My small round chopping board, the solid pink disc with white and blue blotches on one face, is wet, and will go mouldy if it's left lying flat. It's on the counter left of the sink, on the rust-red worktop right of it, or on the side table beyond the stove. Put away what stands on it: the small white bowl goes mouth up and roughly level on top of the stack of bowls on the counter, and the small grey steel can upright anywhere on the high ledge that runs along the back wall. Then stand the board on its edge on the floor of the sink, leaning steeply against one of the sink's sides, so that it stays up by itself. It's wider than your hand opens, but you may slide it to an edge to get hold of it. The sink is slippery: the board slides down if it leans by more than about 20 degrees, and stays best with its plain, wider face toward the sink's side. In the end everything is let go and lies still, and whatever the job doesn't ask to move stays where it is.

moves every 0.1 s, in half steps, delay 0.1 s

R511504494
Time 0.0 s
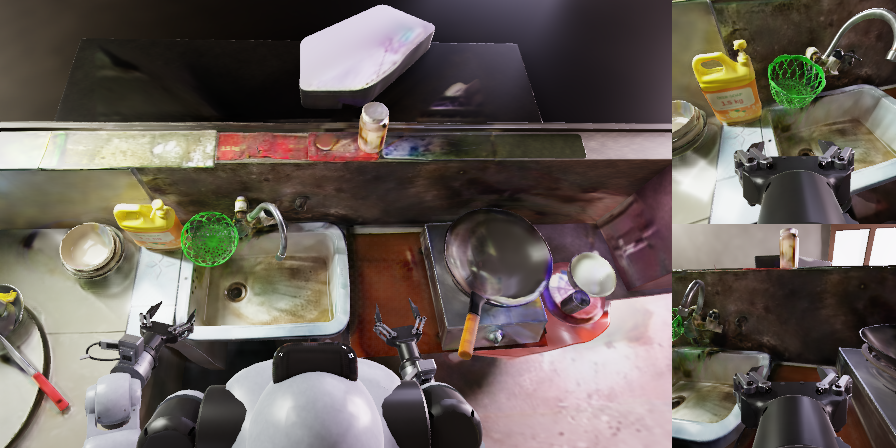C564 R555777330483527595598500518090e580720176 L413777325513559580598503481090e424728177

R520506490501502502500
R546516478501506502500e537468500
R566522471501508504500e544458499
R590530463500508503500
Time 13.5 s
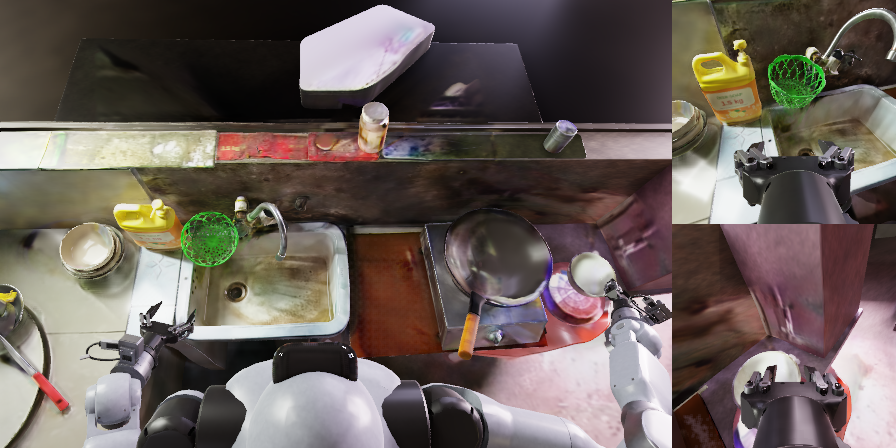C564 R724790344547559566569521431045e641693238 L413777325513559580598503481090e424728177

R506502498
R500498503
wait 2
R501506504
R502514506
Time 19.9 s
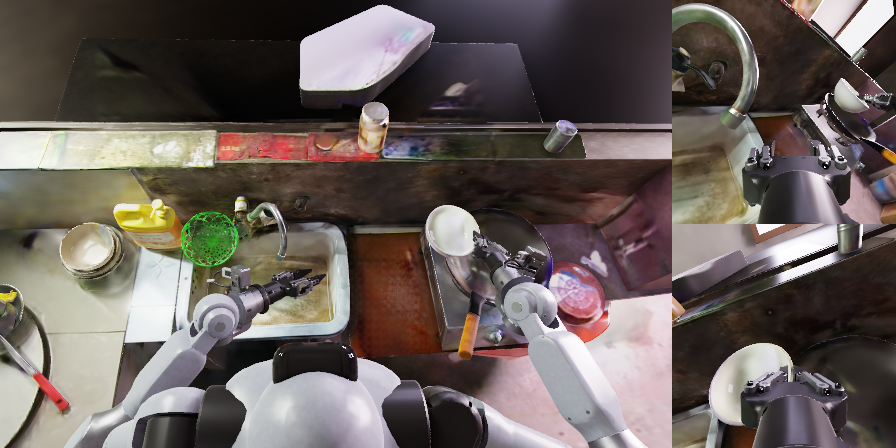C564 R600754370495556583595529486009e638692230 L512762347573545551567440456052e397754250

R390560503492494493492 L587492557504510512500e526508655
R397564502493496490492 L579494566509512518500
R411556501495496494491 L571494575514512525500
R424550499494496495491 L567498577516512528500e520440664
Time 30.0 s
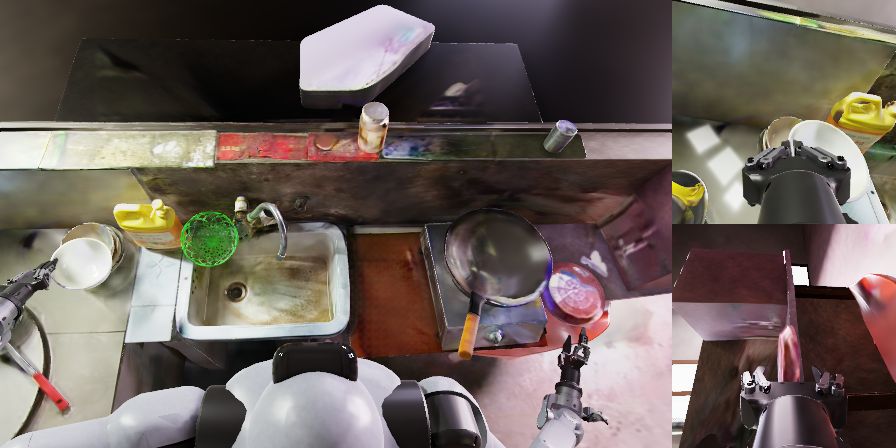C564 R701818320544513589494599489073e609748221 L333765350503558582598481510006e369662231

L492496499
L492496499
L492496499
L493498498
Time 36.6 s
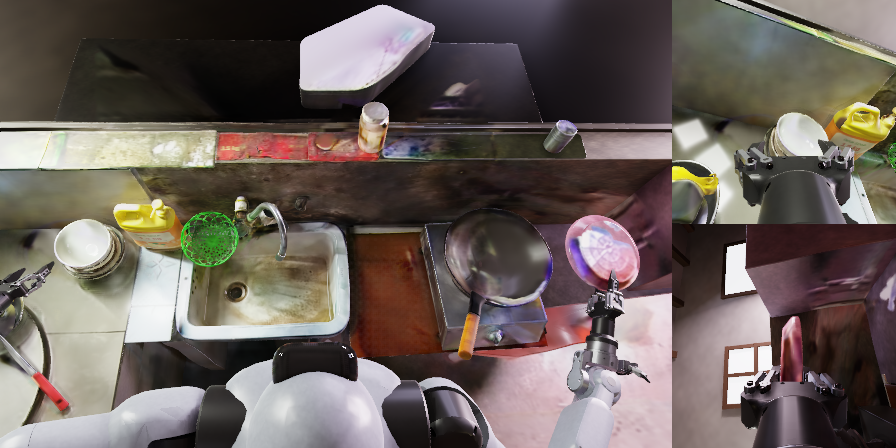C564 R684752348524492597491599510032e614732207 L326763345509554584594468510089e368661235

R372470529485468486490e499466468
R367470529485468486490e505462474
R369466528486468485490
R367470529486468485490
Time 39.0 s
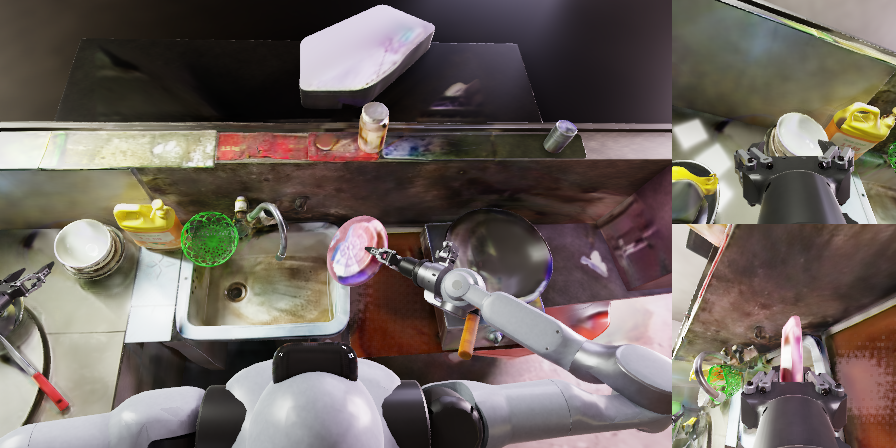C564 R531774359443563554574568498032e637682277 L326763345509554584594468510089e368661235

R423586477500490467490
R424586479502492466490
R428584484502492466490
R436578485503492468490
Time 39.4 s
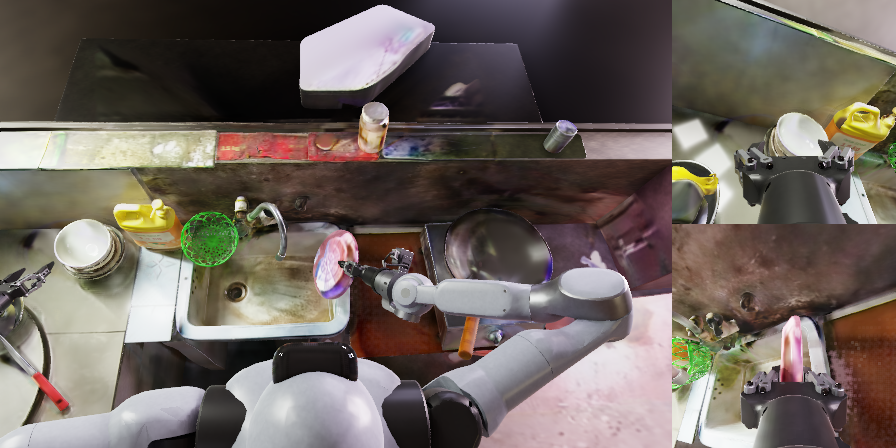C564 R515791355457574551588548504032e620681309 L326763345509554584594468510089e368661235

R454576492504496465490
R472572496505500464490
R483568498506500465490
R500558500504502469490
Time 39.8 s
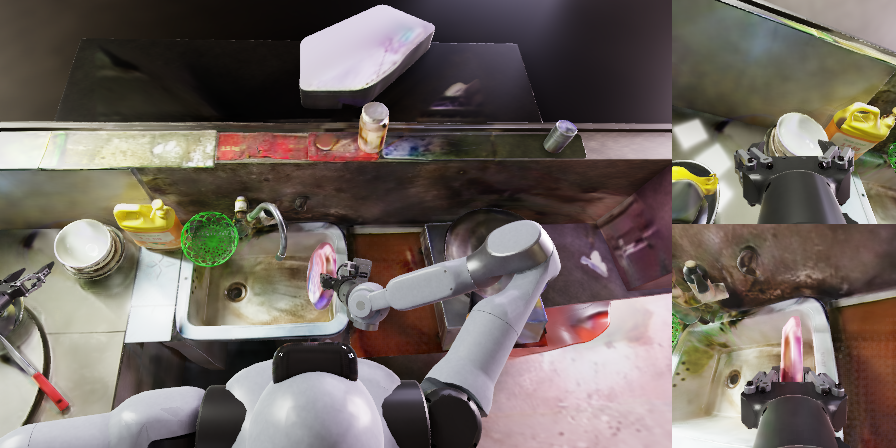C564 R509803353473581552596527506032e601686327 L326763345509554584594468510089e368661235

R510548503505504474490e438538531
R515532506504504482490e468534514
R512520506502504489490
R512508509502504493490
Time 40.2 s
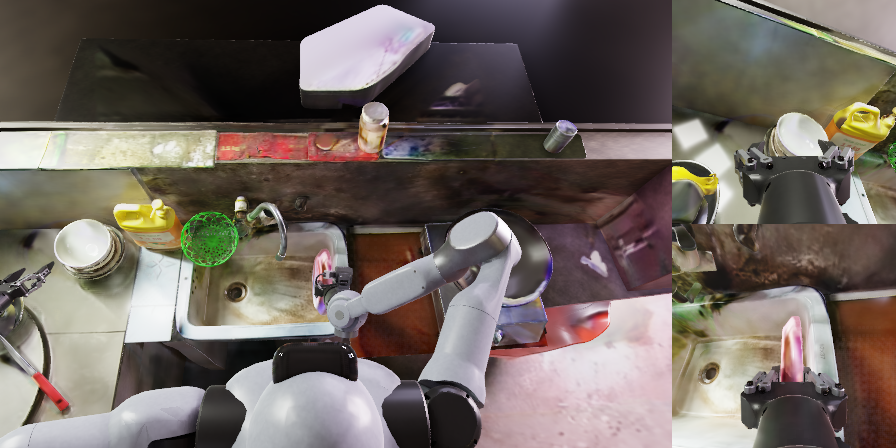C564 R509810352485583553599515506032e589691334 L326763345509554584594468510089e368661235

R512504509
R512502509
R513500510
R513500508
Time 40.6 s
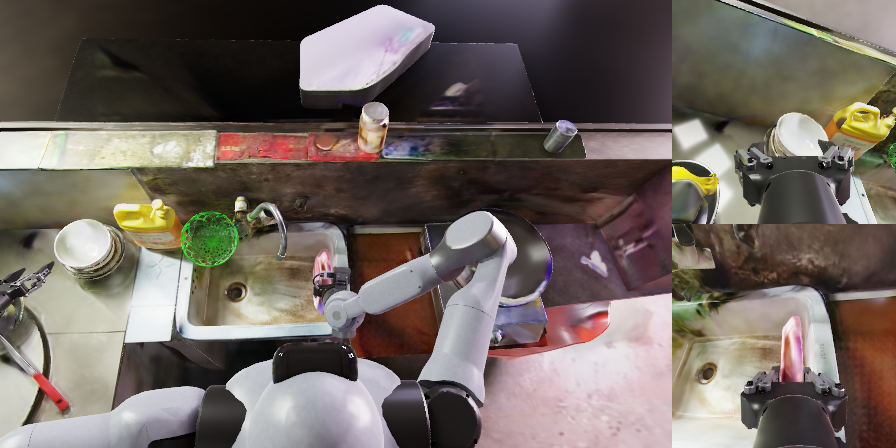C564 R509810352486583553599514505032e588692334 L326763345509554584594468510089e368661235

R509500506
R506502505
R504502502
R503500500
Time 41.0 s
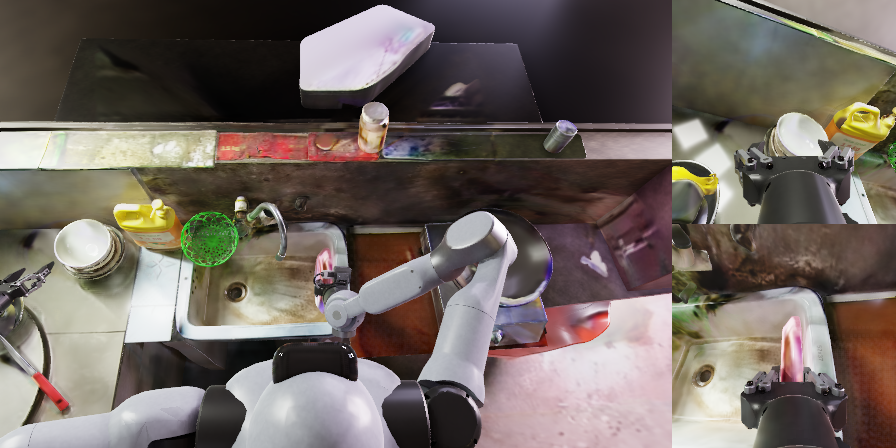C564 R510810353486583554599513504032e588692334 L326763345509554584594468510089e368661235

hold
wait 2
R502504499
R503506500
R503510500
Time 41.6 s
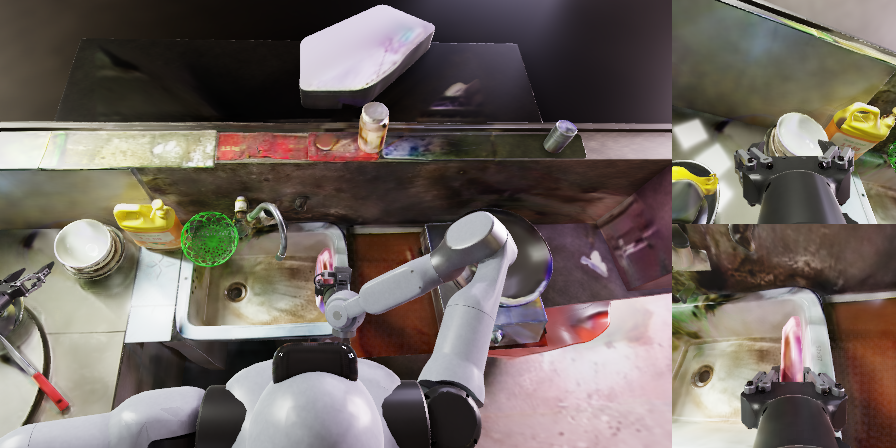C564 R511811353487583554599513504032e588692334 L326763345509554584594468510089e368661235

R501510502
R500508500
R500510500e506516495
R502514499e506518495
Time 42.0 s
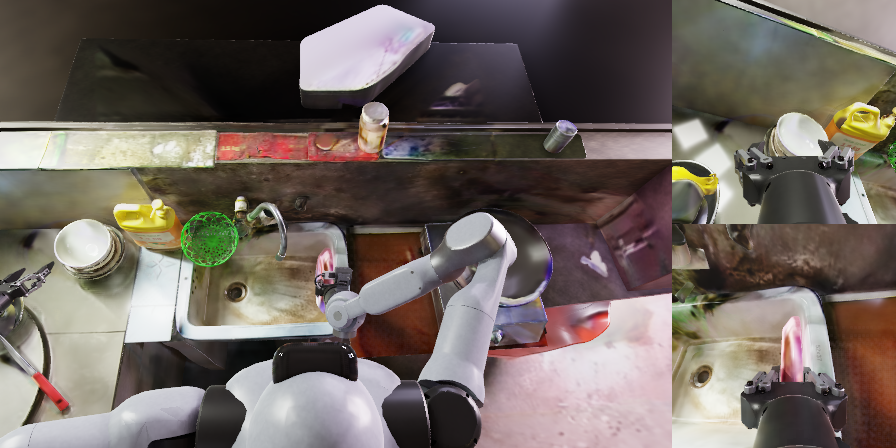C564 R510812354486582555599514505032e589693334 L326763345509554584594468510089e368661235

R504516495
R500500500500500500490
R500500500
hold
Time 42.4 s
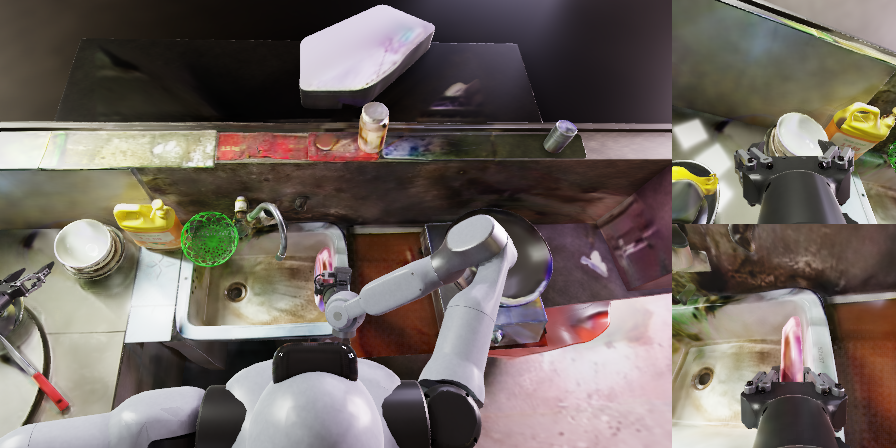C564 R510812354486582556599514505032e590694333 L326763345509554584594468510089e368661235

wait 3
R499500498500500500514
hold
R505492496500500503505
R510486497499500506500
R516480498499500508500
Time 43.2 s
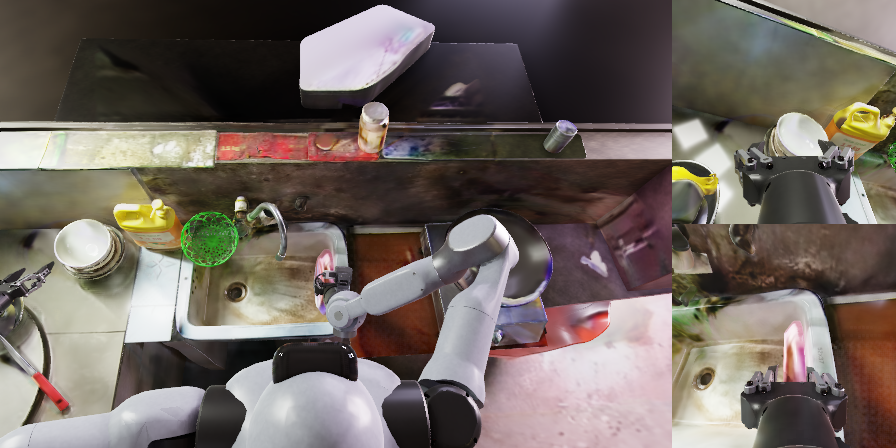C564 R510810354484582556599516505039e592693332 L326763345509554584594468510089e368661235

R516480495499500508500
R518476494500500507500
R517474492499500506500e545492474
R518466491499500506500e548488471
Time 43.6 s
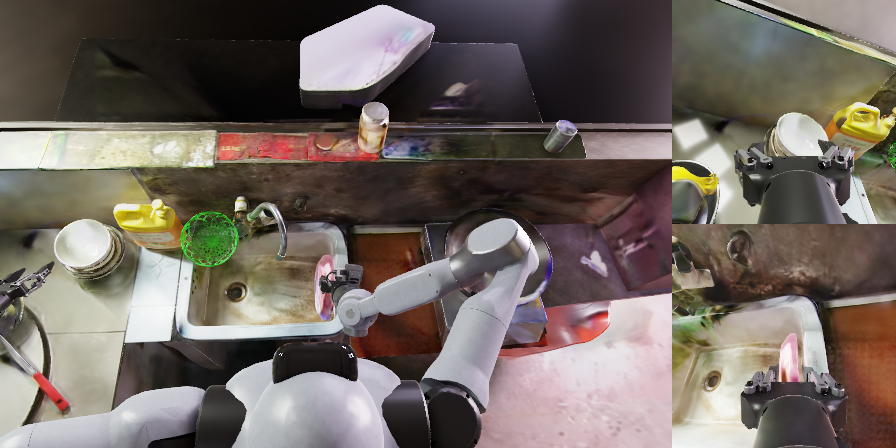C564 R514805354479581555598522505039e600690328 L326763345509554584594468510089e368661235

R517458492
R514452489499500506512
R516450488499500506512
R521444484500500503533
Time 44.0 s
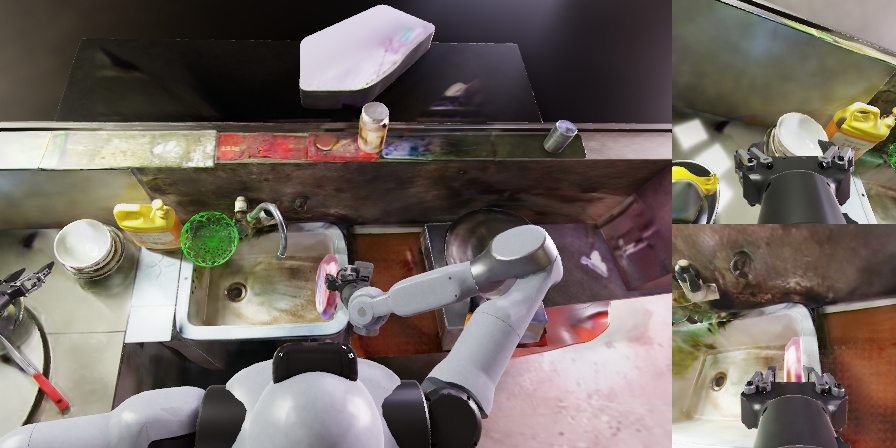C564 R517796353477580555597525504048e609685322 L326763345509554584594468510089e368661235

R523438480500500500527e548474457
R520448483500500500531e541482462
R510460487500500503519
R507480492500500500511
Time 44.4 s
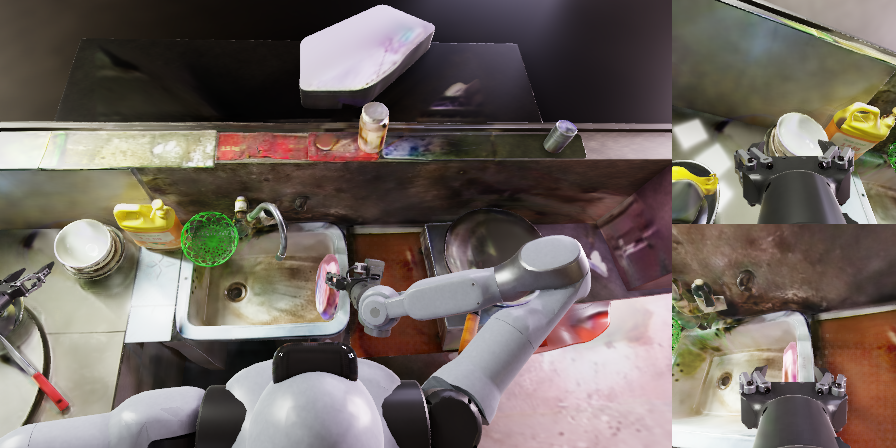C564 R521785350476580555597526505086e616680315 L326763345509554584594468510089e368661235

R503494498
hold
hold
hold
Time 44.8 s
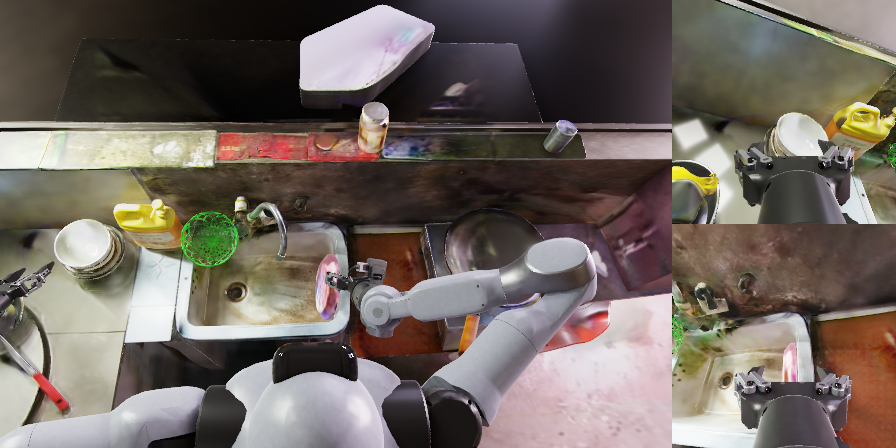C564 R521784350476580555597525505088e617679314 L326763345509554584594468510089e368661235

hold
hold
hold
hold
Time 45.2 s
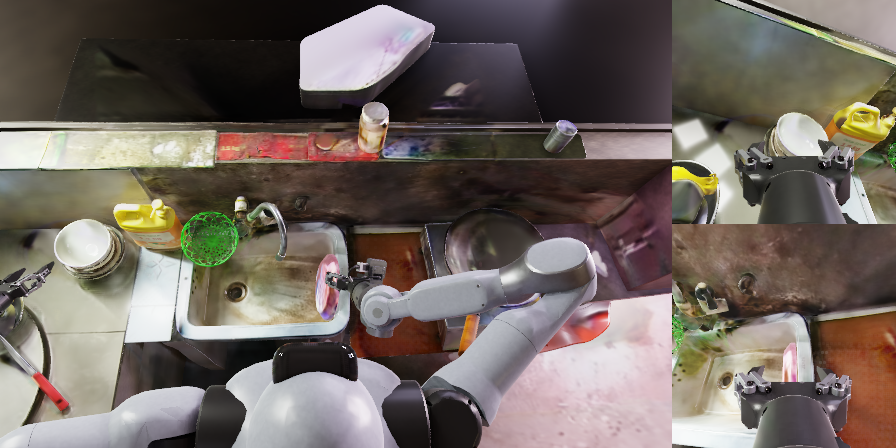C564 R521784350476580555597525505088e617679314 L326763345509554584594468510089e368661235

hold
hold
hold
hold
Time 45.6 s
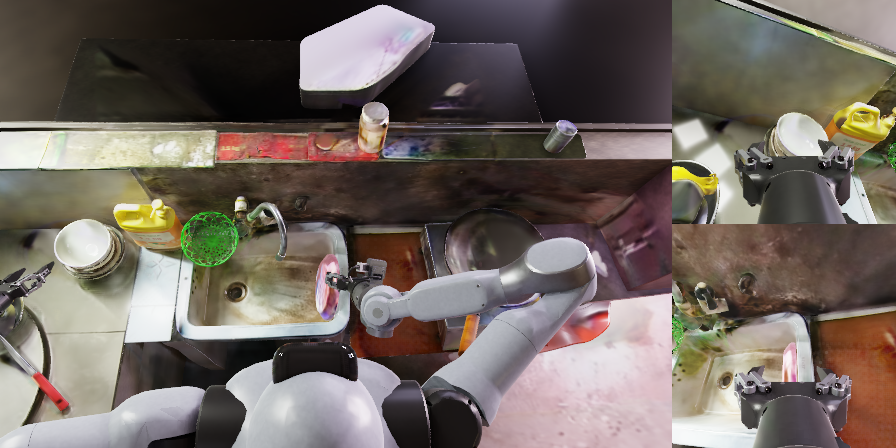C564 R521784349476580555597525505088e617679314 L326763345509554584594468510089e368661235

hold
hold
hold
hold
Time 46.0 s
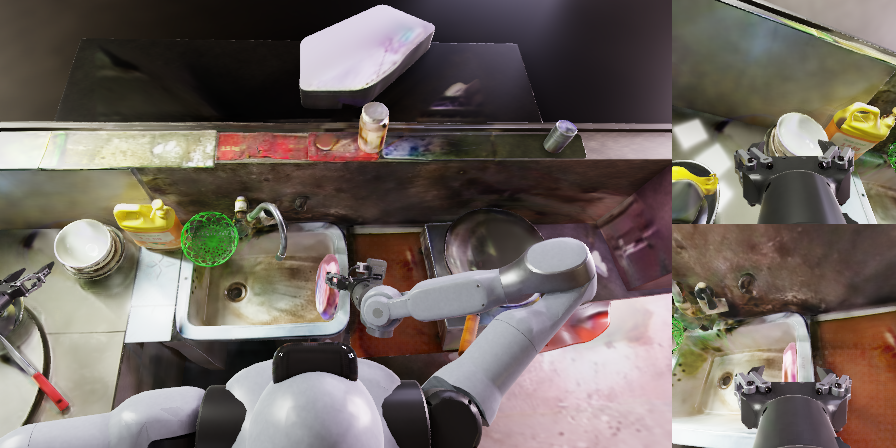C564 R521784349476580555597525505088e617679314 L326763345509554584594468510089e368661235

done
